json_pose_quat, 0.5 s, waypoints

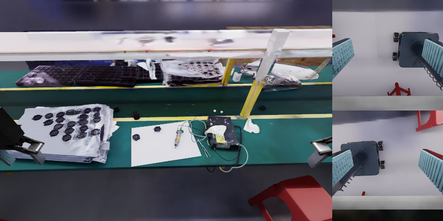R 328 -433 449, 0 4 -100, -7 -100 -4, 84. L 370 430 397, -1 -2 -100, 2 -100 2, 84. Base. Camera 105 -2 840, 76 0 -66, 0 -100 0
{"right": {"position": [0.328, -0.433, 0.449], "rotation": [0.019, -0.999, 0.036, 0.001], "gripper": 0.084}, "left": {"position": [0.370, 0.430, 0.397], "rotation": [0.009, 1.000, 0.009, -0.004], "gripper": 0.084}, "base": [0.000, 0.000, 0.000]}

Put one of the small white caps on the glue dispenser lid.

{"base": [0.025, 0.002, 0.000]}
